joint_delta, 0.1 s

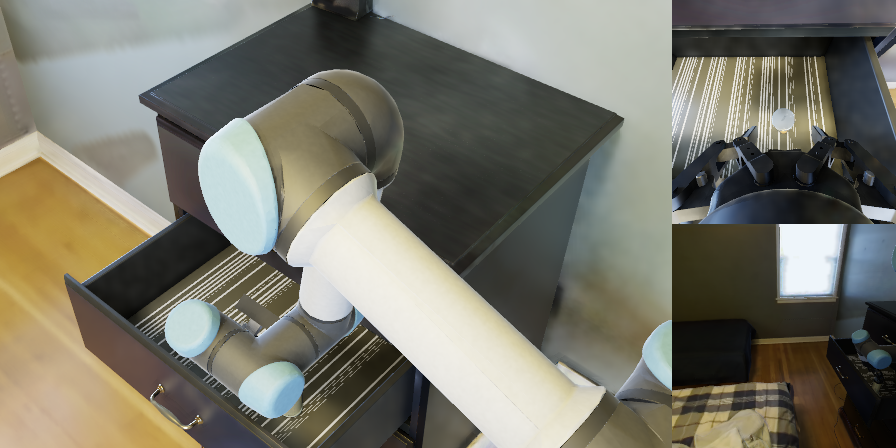R joints -180 -19 99 -170 -120 89, 571 10 -279, 0 -50 -86, -100 -2 1, 85. Camera -62 564 818, 50 -55 -67, -74 -67 0

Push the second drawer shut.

R500498500500500500501
